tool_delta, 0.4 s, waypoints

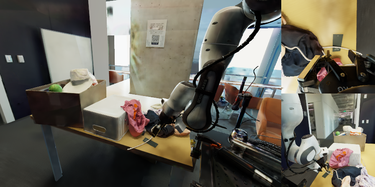R 111 419 553, -30 93 22, -59 0 -81, 59. Camera 503, 1 31 95, 100 -5 0

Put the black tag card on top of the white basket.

R519505576499500501499
